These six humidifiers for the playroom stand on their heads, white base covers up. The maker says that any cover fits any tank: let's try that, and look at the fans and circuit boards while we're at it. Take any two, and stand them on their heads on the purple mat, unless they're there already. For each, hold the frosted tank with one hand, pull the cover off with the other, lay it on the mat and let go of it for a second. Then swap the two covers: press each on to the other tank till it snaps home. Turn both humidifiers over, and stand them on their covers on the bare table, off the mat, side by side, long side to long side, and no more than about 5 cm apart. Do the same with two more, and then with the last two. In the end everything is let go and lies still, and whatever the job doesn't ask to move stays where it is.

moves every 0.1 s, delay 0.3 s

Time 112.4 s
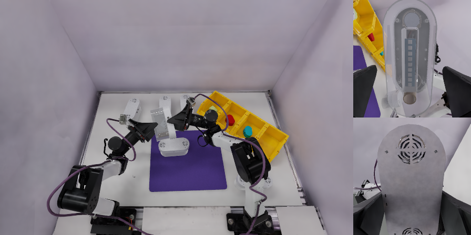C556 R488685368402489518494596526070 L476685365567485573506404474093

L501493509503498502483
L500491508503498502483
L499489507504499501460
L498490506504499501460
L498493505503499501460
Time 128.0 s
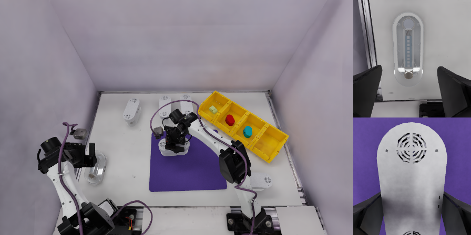C556 R495728357453588494491502600071 L398706331502582557600499498078

hold
R500492500
R500483500
R499477500499506504490
R499477499496512507490
R499482498493517511490
R496484500492521514490
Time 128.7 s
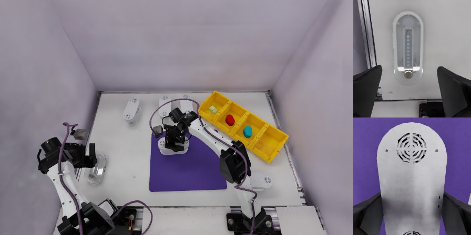C556 R493723358451587497492499600071 L398706331502583556600499498078

R494489503490522517490 L510496504503500493500
R489492506489522518490 L520492507506499486500
R485492508489521520490 L529487511509499479516
R483492509488520521490 L536484514511499473516
R481490509488519523490 L539481516512499470512
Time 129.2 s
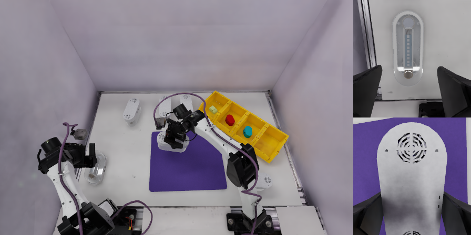C556 R493715358441581504512504599071 L398706331503583556600498499078

R481487511488518524490 L540480517512498469500
R480485512488517525490 L540479518512498469500
R479483513488516526490 L540479520513498468500
R479482513487514526490 L539478522514499469500
R479481512487513527490 L539475524515499469500
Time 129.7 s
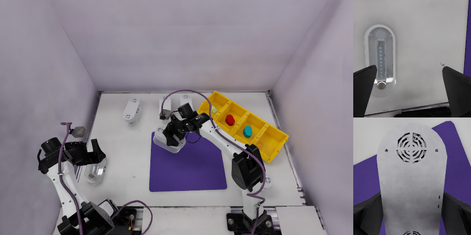C556 R488712361428569511534521592071 L408702335521573565596472501093

R479479513486511527490 L538472526517500470500
R480479512486509528490 L536470528517500471500
R479477513486507528490 L533469529518500471500
R480479513485506528490 L531467531518500472500
R480482513484504527490 L528467530518500473500
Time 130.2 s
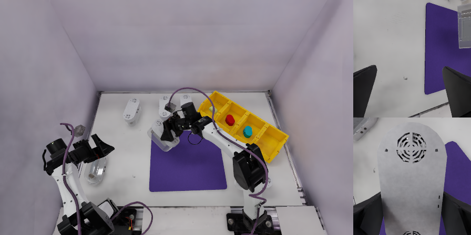C556 R482707364416551517543545578071 L420700342538556573581441503093

R480487513483503527490 L525465530518500474500
R481494513481500526490 L522464529518500476500
R481501514479499524490 L521463528518500477500
R482503514478497523490 L520464527517501478500
R483498515479496523490 L519466527517500479500
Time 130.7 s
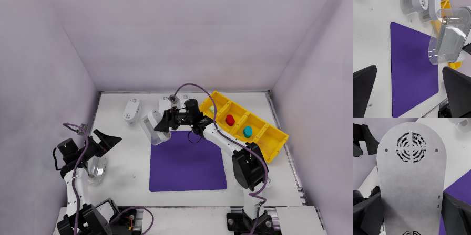C556 R475693368405526518531569565071 L429697351548532582557418498093

R483488516481494522490 L518467525517499480500
R484481516485494521490 L517467523517497482500
R488480514489494518490 L513467519517497485500
R492486511492495515490 L510468515516496489500
R494494510493495511490 L508471512514496492500
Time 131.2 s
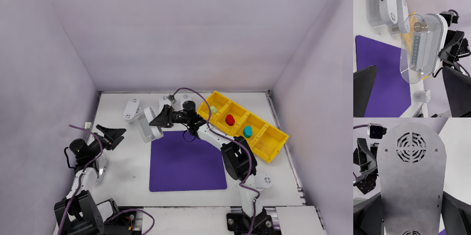C556 R468693372401508511512590542071 L437693361553509584531406490093

R495501510494496509490 L508476509512496494500
R496505510494497507490 L507481507510497495500
R496508510494498506490 L506485507509497495500
R496508510494499506490 L505487507508497495500
R496508511495499506490 L506487506508497495500
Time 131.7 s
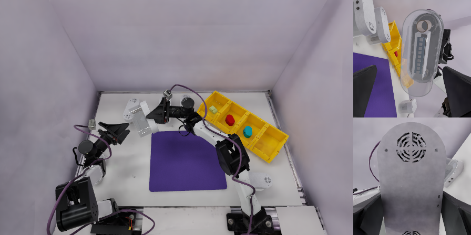C556 R464684374400494503495594532071 L442688365552494585518403482093

R497510510497500505490 L504487504507497497500
R498512509498501504490 L502487503507497499500
R499514508499502502490 L500488502506498500500
R499514508 L499489501506498500500
R499515509 L500490501505499500500
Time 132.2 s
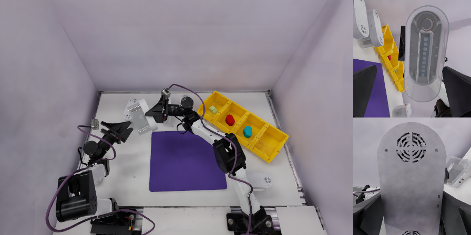C556 R463682375401489500489596526070 L444687367550488586513403479093

R499515509 L500491501505499501500
R499515508 L500493501504499501500
R499511507 L500495501503499501500
R500504506 L500496501
R501497504 L500498501
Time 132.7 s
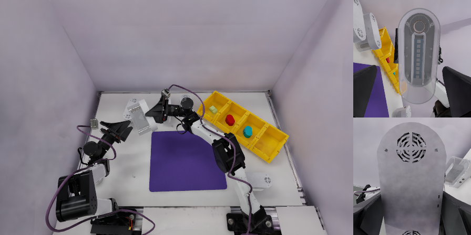C556 R462684375401488499489596525070 L444685367549486586513404477093

R501495503
R501496502
R501497501
R501498501
R501498500
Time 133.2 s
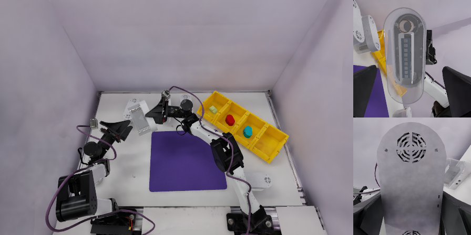C556 R462686376401488501488596525070 L444684367549484586513404475093

R501498500
R501498500
R500498499
R500498499
R500498499
R500498499
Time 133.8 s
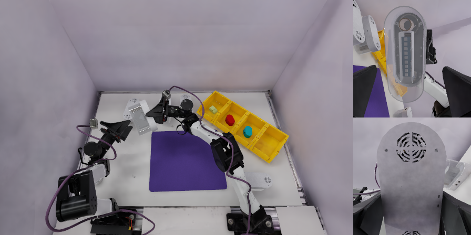C556 R462686377401488502489596526070 L444685367549484586514404475093

R500498499
R500498499
R500498499
R500498499
hold
L500500504
L500501507
L500502510
R500498499 L501503510500500499500
R500498499 L506500510
R500498499 L512497510
R500498499 L518495510503499500500
R500498499 L518495510503499500500
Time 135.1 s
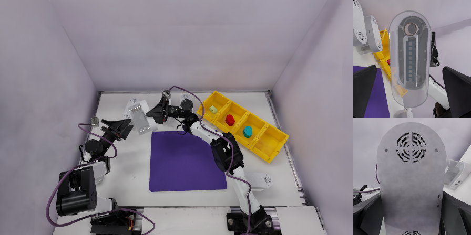C556 R462686377401488502489596525070 L444686370549486586513404477093

R500498499 L511497509
R500498499 L508498509501497500500
R500498499 L506497508502497500500
R500498499 L508498508
R500498499 L505500506
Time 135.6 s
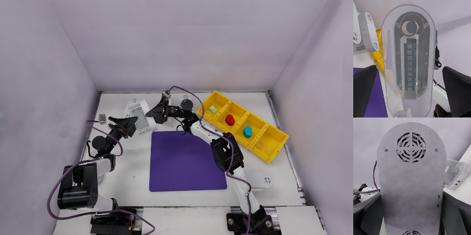C556 R462686377401488502489596525070 L452686374551485585512404475093

R500498499 L502500505
R500498499 L499498503501498500483
L498498502501498500483
L497498501500499500460
R500498499 L497498500500499500460
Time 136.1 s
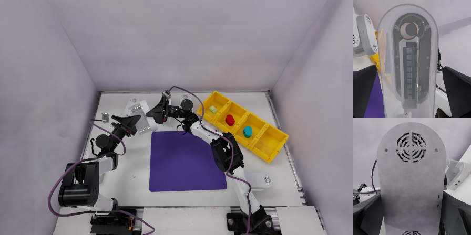C556 R462686377401488502489596525070 L454686376550484585513404475092

L497499499500499500460
R500498499 L497499499500499500460
R500498499 L497499499500499500460
R500498499 L497500499500499500460
R500501499500499501525 L497500499
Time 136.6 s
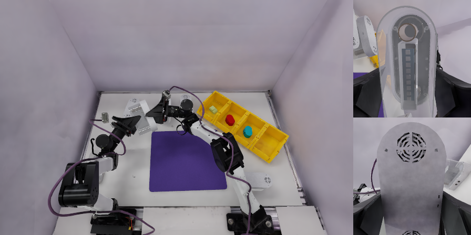C556 R462687377401488502489596525070 L454686376549484585513404474063

R500504499500499501525 L498499499
R500507499500499501523
R500511500 L499497498501500499460
R500512500 L499496498501500500460
R499512500 L499496498501500500460
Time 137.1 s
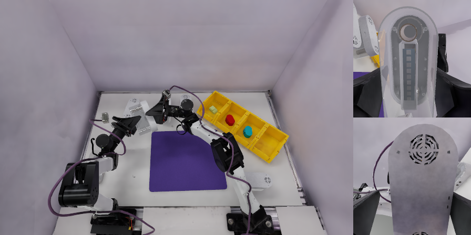C556 R462685377401487502488596526093 L454686376549485586513404476061

R500512500 L500497498
R499513501 L500498498
R499514501
R499514501
R499515501
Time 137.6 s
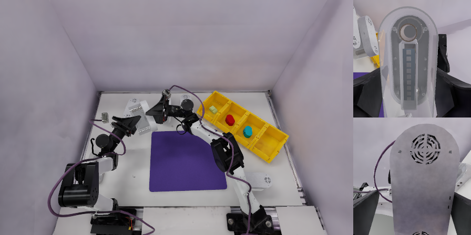C556 R462684377401486502487595527094 L454686376549485586513404475061

R499515501498500498500
R499515502498500498500
R499514502497500498500
R499514502497500498500
R499514502497500498500
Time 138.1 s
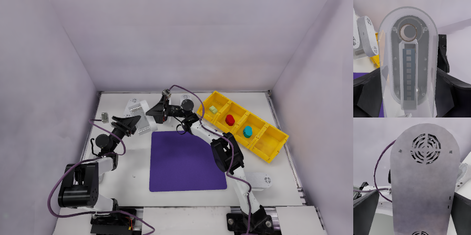C556 R463684376401485501486595527094 L454685376549484586513404475061

R499513502497501498500
R499512502497501498500
R499511502
R499510502 L500498501
R499509502 L500497501
R499507502 L500497501
R499505501 L500497500
R500502501 L500497500
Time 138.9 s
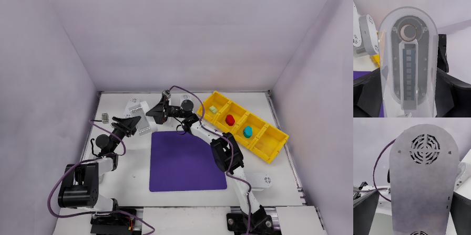C556 R463686376401486501487596526094 L454686375549486586513404476061

L500497500
L500497501
R500498500 L500497500
R500497500 L500497500
R500497500 L500497500
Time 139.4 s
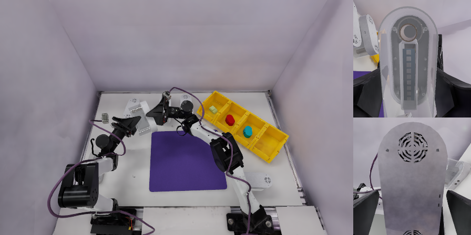C556 R462688377401487502488596525094 L454686375549486586513404476061

R503498501 L500497500
R506498503 L500497500
R511497505 L500497500
R515497506 L500498501
R523497510 L489499495500501502490
R529497511 L479500490499501504490
R532497512504502495500 L474502484496501511490
R533497513506505490500 L479507478493503518490
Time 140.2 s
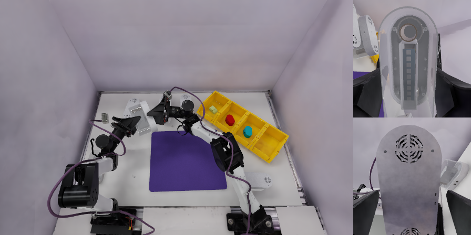C556 R464688378401488503489596524094 L454686375549485586513404476061

R531498512508508485500 L488516473488506523490
R528488511511509482500 L493526472484507525490
R526482511515510481500 L493534474481506525490
R525485513515512480500 L493536474480506525490
R525493516514513479500 L493537472479505525490
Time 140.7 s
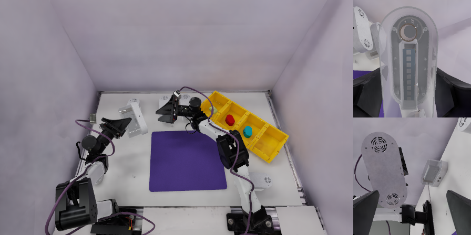C556 R475696386401499511502597524094 L444682369549491587530408474061

R526497519513514478500 L493536469479506525490
R527495521513514478500 L494535466480506525490
R527489522514514479500 L493534464480506525490
R527482522516514480500 L492534463480505525490
R527477523517514480500 L491532463480505526490
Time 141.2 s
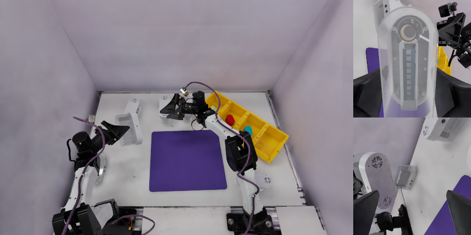C556 R483701392406523526531590532094 L439688362548519586558420486061

R527475524517514480500 L490530462481504526490
R527474525517514480500 L489529461481504526490
R527475524517514480500 L490527460482504526490
R527476524517514480500 L491526460482505526490
R525474524517514480500 L492524460482505525490
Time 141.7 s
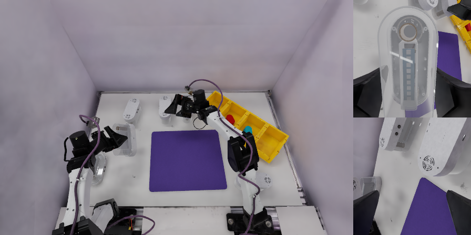C556 R491709399422545544560573532094 L435696353539546580580441495061

R524472524517513481500 L491523460482505525490
R523472526517514481500 L489524461482504526490
R521476524516513481500 L488524462483504526490
R519481523515514480500 L487528467483504526490
R518487523515514480500 L484533471483503526490
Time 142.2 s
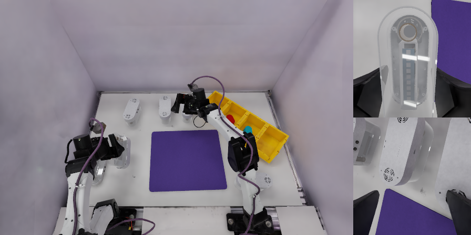C556 R503713409448558563584546527094 L430704341520569570596472500061

R517495523514514480500 L483543477485502519490
R515502521512513482500 L484550480486501512490
R511503519510511485500 L486550482488500506490
R507502518511511487500 L489539488492501504490
R504497517512510488500 L492529493495501502490
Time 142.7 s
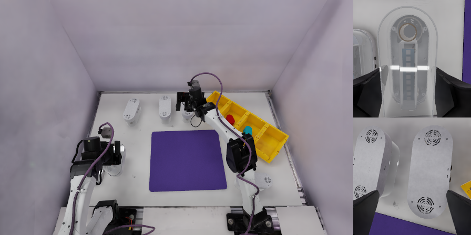C556 R510713414471559575596522519094 L426711336504578563600496498061

R501493516513509490500 L495524494495502501490
R498489514512507493500 L498520493495502500490
R497486513510505497500 L501521491494502500490
R496485511508503500500 L504522490493503499490
R495484510507502502500 L505524489492503499490
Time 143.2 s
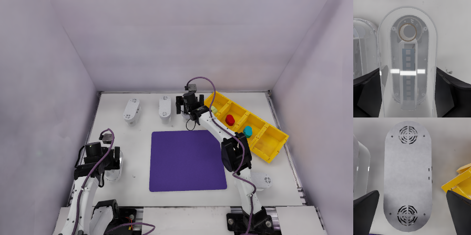C556 R515721417493558581600499509094 L421721335499580561600501500061

R494484509506501503500 L505524489492503499490
R493484509506500503500 L505524489492502499490
R492485508506500503500 L505524488493502498490
R493488506504500503500 L504521488493502498490
R495493503502500502500 L504519488493502498490
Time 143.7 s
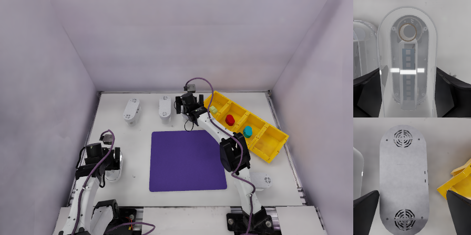C556 R515721418497556583600496506094 L421723335499579561600502500061

R497498500 L505516488493502499490
R500502499 L505515488492502498490
R501504499 L505515487492502498490
R501503499 L505515487492502498490
R501503499 L505514487492502498490
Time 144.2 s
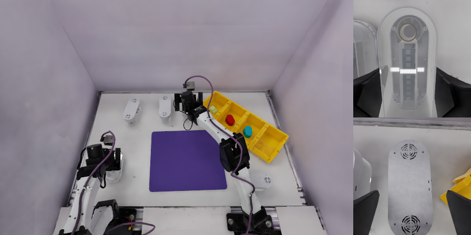C556 R513717420495552586600499506094 L421725335499579562600502500061

R501503499 L505511489493502498490
R501503499 L504507491495502499490
R501502499 L504504494497502499490
R501502499 L502502496
R501502499 L501500498
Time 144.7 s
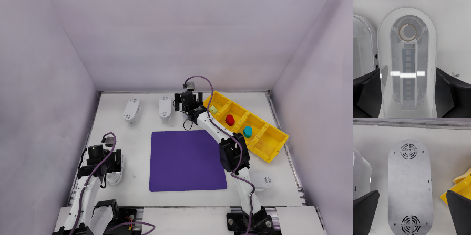C556 R513717420495552585600498506094 L421728333500582557600501499061

R501502499
R500502499
R500502499
R500502498
hold
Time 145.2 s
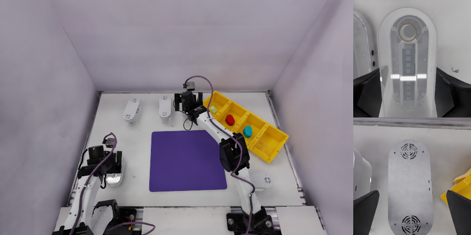C556 R513717420495552585600499506094 L422730332501583555600500497061

hold
hold
hold
hold
hold
L500502501
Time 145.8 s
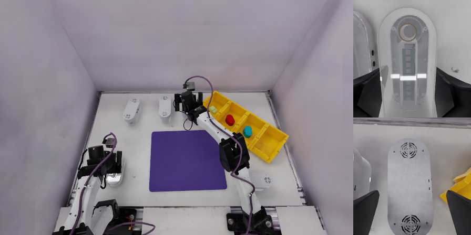C556 R513717420495552585600499506094 L422729332501583556600500497061

L500505501
L500507501
L500508501
L499507503
L499507504
L499505504501499500519
L499503504501499500519
L499503505501499500519
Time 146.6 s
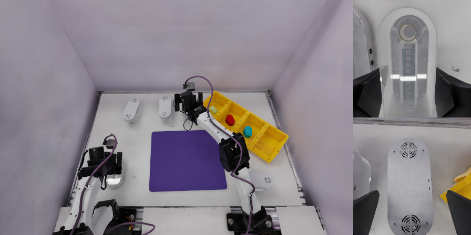C556 R513718420495552585600499506094 L422731331501583555600500497061

L500504501
L500497499
R500498501 L500489498
L500470498
R500498500 L500451498
